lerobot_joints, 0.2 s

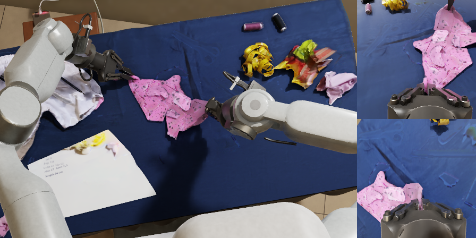R joints -13 34 -51 117 148 15 57, 378 -101 59, 24 25 -94, -59 -73 -35, 9. L joints 164 71 -71 -39 -66 -31 58, 523 92 14, -21 -64 -74, -95 32 0, 9. Camera 125 21 1315, 19 -3 -98, -15 -99 0
{"right_j1.pos": -12.9, "right_j2.pos": 34.2, "right_j3.pos": -51.2, "right_j4.pos": 116.6, "right_j5.pos": 148.0, "right_j6.pos": 15.2, "right_j7.pos": 57.5, "right_grip.pos": 10, "left_j1.pos": 163.7, "left_j2.pos": 71.3, "left_j3.pos": -71.0, "left_j4.pos": -38.6, "left_j5.pos": -65.8, "left_j6.pos": -31.3, "left_j7.pos": 57.7, "left_grip.pos": 10}

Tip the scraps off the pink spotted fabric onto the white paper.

{"right_j1.pos": -12.8, "right_j2.pos": 34.2, "right_j3.pos": -51.2, "right_j4.pos": 116.6, "right_j5.pos": 148.0, "right_j6.pos": 15.2, "right_j7.pos": 57.5, "right_grip.pos": 0, "left_j1.pos": 161.8, "left_j2.pos": 70.7, "left_j3.pos": -70.0, "left_j4.pos": -42.1, "left_j5.pos": -64.1, "left_j6.pos": -29.7, "left_j7.pos": 54.9, "left_grip.pos": 0}
